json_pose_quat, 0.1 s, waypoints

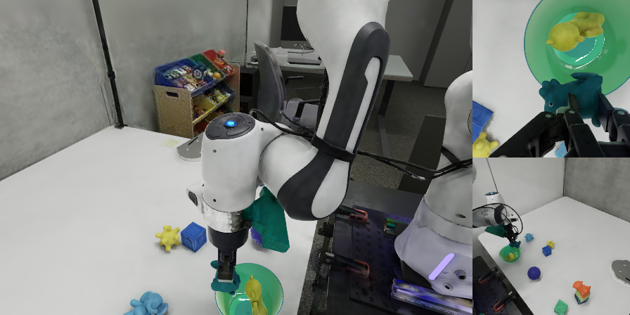R 406 197 150, 5 -4 -100, -31 95 -6, 26. Camera 256 533 642, 31 -80 -51, -93 -36 0
{"arm": {"position": [0.406, 0.197, 0.150], "rotation": [0.020, -0.159, 0.987, -0.025], "gripper": 0.026}}

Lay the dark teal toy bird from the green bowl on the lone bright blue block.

{"arm": {"position": [0.419, 0.173, 0.160], "rotation": [0.017, -0.167, 0.986, -0.009], "gripper": 0.000}}
